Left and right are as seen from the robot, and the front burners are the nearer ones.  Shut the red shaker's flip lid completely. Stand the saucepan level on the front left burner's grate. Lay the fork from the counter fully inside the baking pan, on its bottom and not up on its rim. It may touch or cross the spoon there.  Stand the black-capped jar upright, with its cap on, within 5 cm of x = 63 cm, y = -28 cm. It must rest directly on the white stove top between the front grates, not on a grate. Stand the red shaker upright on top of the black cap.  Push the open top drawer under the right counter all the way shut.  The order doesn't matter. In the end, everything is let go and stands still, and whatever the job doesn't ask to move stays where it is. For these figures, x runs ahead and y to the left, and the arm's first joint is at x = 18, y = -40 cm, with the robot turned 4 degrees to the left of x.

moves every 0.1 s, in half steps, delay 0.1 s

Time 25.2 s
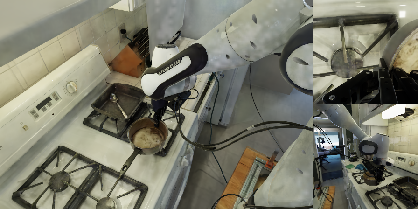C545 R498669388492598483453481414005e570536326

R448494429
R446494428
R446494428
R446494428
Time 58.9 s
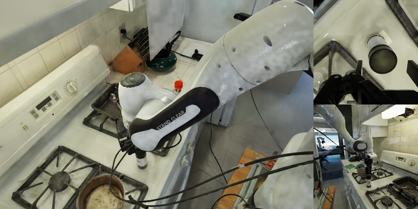C545 R482667359499600501409500459072e571534316

R535428546497494497500
R544454567495494497500
R548474579494494498500
R549486583494494498500
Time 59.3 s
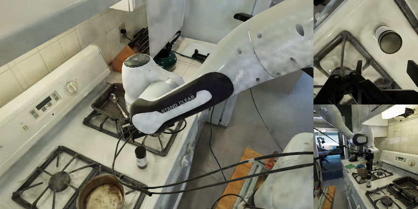C545 R486656367499600502409500459072e577533313

R547488581495494497500
R543488580495494497500
R541488581495492497500
R540492583495492497500
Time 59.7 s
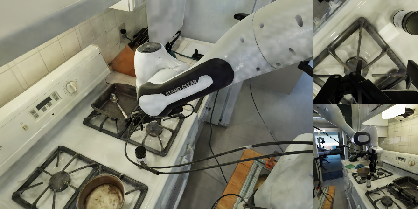C545 R493655379499600502408499460072e578533314

R539494587495492497500
R539496587495494497500
R539496589495494497500
R539498589495492497500
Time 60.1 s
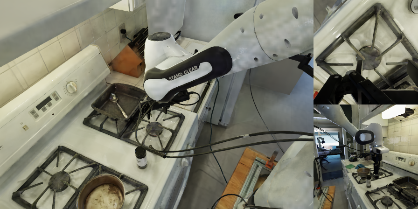C545 R500653392498600502408499460072e578533317

R539498589495492497500
R538498591495492497500
R538496591495492497500
R536496590495492497500
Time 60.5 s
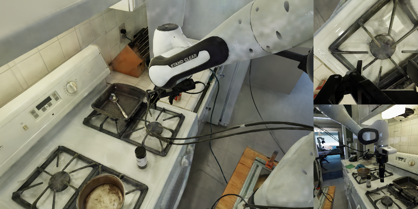C545 R507652407498600502409499459072e577534322

R536496590495494497500
R536498590495494497500
R536498590495494497500
R536500590494492498500
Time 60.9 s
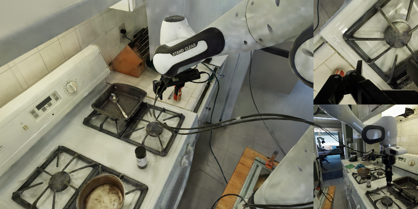C545 R513651418499600503408500460072e575536326

R534498590494492498500
R534498590492492498500
R534498592492494498500
R534500592492494500500
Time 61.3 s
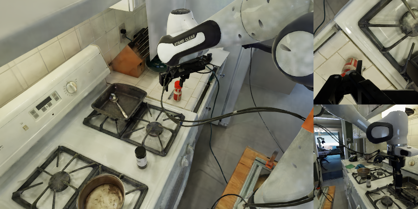C545 R519650431500600503409501459072e573538332

R530500591494494500500
R520502567494492500500
R516502558494492500500
R514502551494492500500
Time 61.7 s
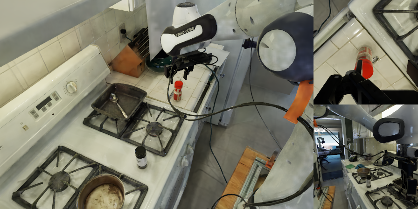C545 R525650444500600503409501459072e570541339

R515502547494494500500
R514502543494494500500
R511502538494494500500
R508502531494492500500
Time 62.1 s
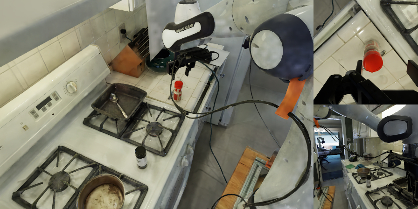C545 R527649449500600503409502460072e569542342

R506504526493492502500
R506504524493494502500
R507504522493494502500
R507502522494494500500
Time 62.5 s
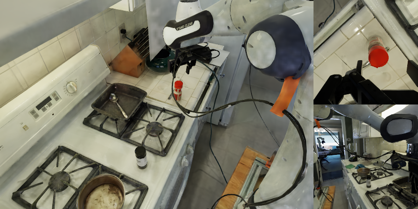C545 R529649453500600503409501459072e569544344

R504502518494494500500
R501504513494494500500
R500504508493492502500
R500504506493492502500
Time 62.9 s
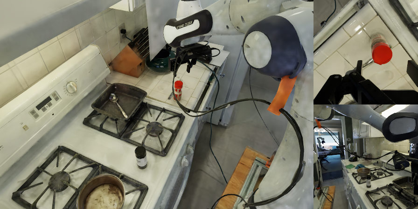C545 R529649455501600503409502460072e568545346

R501504504493494502500
R499504504493494502500
R499504504496494501500
R497504503
